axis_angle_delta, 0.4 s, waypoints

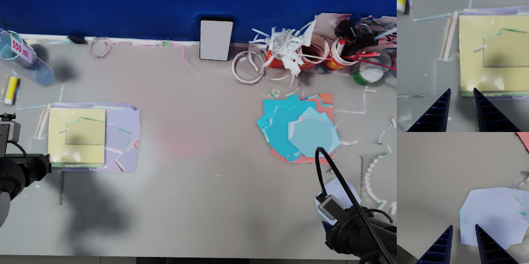R 150 -355 27, 12 13 -98, 72 -69 0, 35. L 290 376 60, 34 1 -94, 3 -100 0, 37. Camera 286 13 852, 9 -3 -100, 2 -100 3

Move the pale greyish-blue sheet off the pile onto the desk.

right position: 2.1 0.9 4.4; rotation: -0.24 -0.53 0.81 0.2; gripper: 3.6
left position: 0.0 0.0 0.0; rotation: -0.24 0.07 0.97 0.1; gripper: 3.6
